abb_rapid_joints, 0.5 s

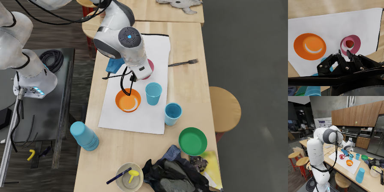R joints -17 3 5 -135 22 139 -7, 509 -64 102, 8 25 -97, 37 89 26, 31. Camera 493 -591 902, 3 45 -89, 100 -7 0
MoveAbsJ [-17.1,3.2,5.0,-134.9,21.9,138.5,-6.6], vmax, fine, tool0;
g_MoveTo 30.5;

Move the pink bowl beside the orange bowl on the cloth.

MoveAbsJ [-16.5,4.2,5.0,-133.9,19.5,136.6,-2.5], vmax, fine, tool0;
g_MoveTo 29.9;
